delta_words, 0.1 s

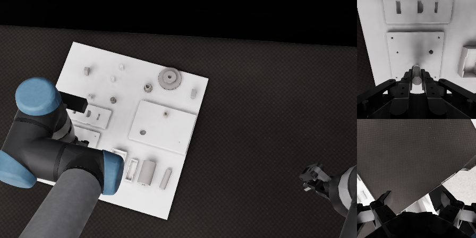R 270 801 80, 1 100 -1, 75 -1 -66, 85. L -270 1052 232, -4 99 -14, 96 0 -28, 15. Camera 1111, 0 96 28, 100 0 0

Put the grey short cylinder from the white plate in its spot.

R right 0 L left 4 up 2 near 2 tipaway 0 close 14
